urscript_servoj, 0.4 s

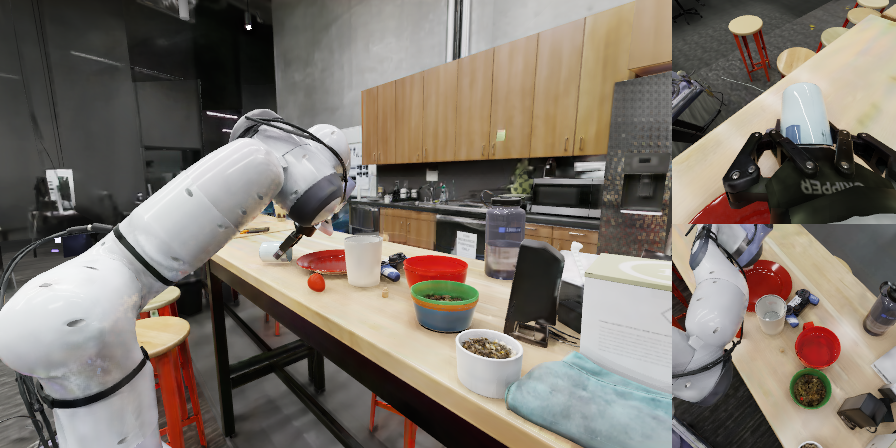R joints -42 53 66 -88 -4 109 83, 619 222 28, -29 64 -71, 92 40 -1, 73. Camera -183 -482 289, 85 51 -16, 51 -86 -4
servoj([-0.7299, 0.9295, 1.1592, -1.5425, -0.0689, 1.9065, 1.4562])
rq_move(43)

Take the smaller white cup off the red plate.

servoj([-0.7374, 0.9313, 1.1559, -1.5460, -0.0638, 1.9168, 1.4489])
rq_move(158)
